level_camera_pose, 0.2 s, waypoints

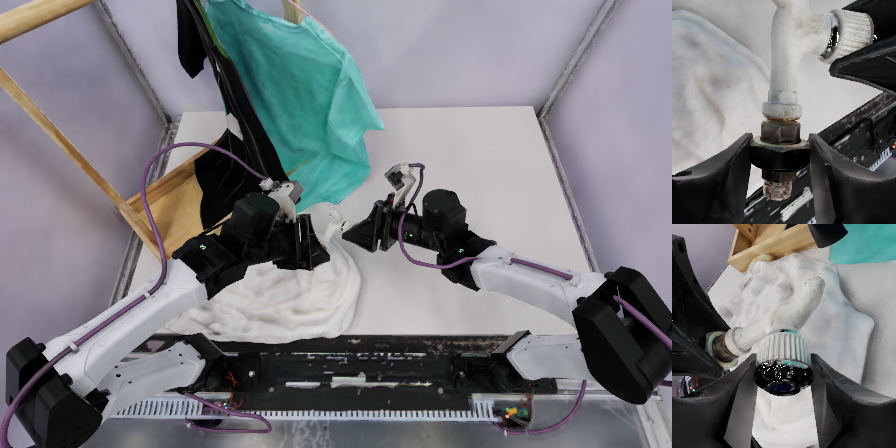R 12 676 366, -88 21 43, 46 59 66, 37. L -63 683 316, 60 65 47, 80 -53 -30, 41. Camera 856, -3 87 49, 100 3 0
R503669341412521543546559566037 L484671329560565547580447470041

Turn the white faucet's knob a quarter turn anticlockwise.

R504669342413521544547513587000 L484671329560565547580447470000
